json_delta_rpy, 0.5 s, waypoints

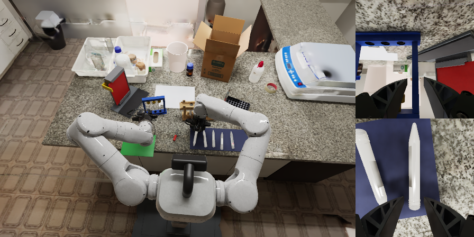R 436 -62 21, -9 1 -100, 14 99 -1, 32. L 502 279 103, 88 22 -42, -24 97 0, 37. Camera -166 30 1079, 54 3 -84, 8 -100 1

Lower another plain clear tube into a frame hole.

{"right": {"position": {"x": -1.1, "y": 1.2, "z": -4.1}, "rotation": {"roll": 0.4, "pitch": -0.4, "yaw": 0.0}, "grip": 0.00}, "left": {"position": {"x": 0.0, "y": -0.1, "z": 0.1}, "grip": 0.40}}
